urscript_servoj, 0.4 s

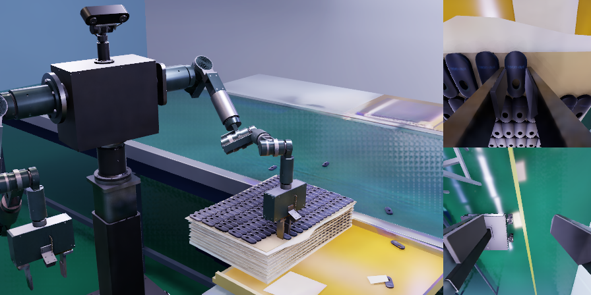R joints -70 73 101 -112 17 133 -4, 480 -424 140, 2 0 -100, -1 -100 0, 80. L joints -139 -96 124 -56 -23 101 -37, 671 252 115, 0 -1 -100, 8 -100 1, 20. Torso joints 112. Base. Camera 1659 -801 919, -73 59 -34, 63 78 0
servoj([-1.2209, 1.2717, 1.7555, -1.9472, 0.2908, 2.3168, -0.0656]) # right
rq_move(0) # right
servoj([-2.4327, -1.6738, 2.1684, -0.9846, -0.3941, 1.7633, -0.6447]) # left
rq_move(192) # left
set_torso([0.112])
set_base([0.000, 0.000, 0.0000])

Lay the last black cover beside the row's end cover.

rq_move(142) # left
set_base([0.000, 0.000, 0.0001])
